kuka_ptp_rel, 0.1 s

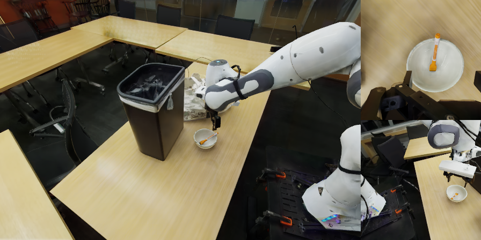R joints 18 20 -43 -122 16 134 -65, 516 -230 160, -3 -2 -100, -49 87 0, 84. Camera 484 431 822, 21 -68 -70, -96 -28 -2

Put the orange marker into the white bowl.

PTP_REL {A1 -0.07, A2 0.04, A3 0.08, A4 0.07, A5 0.04, A6 -0.02, A7 -0.01}
